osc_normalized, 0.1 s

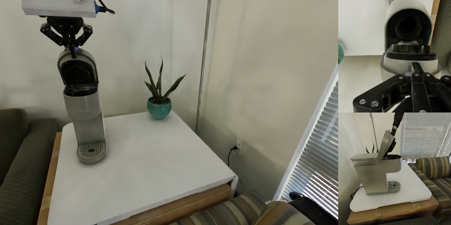R 636 195 399, 23 29 -93, -79 61 0, 0. Camera 317 -347 503, 76 46 -46, 54 -84 5

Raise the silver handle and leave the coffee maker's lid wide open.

[0.000, 0.000, 0.000, 0.000, 0.005, -0.001, 1.00]
